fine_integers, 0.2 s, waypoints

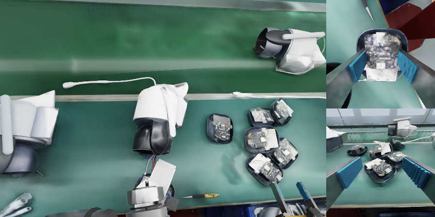R 292 -395 95, 94 -2 -33, -2 -100 0, 74. L 296 -8 78, -6 -13 -99, -89 46 -1, 51. Camera 328 33 651, 38 -11 -92, -6 -99 10
29176,-39468,9517,25568,-283,18081,7400,29569,-764,7763,15691,-25816,1248,5080

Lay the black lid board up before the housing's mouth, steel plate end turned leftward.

29275,-39175,9522,25562,-277,18086,7400,29808,-3407,7240,19114,-23172,1689,832
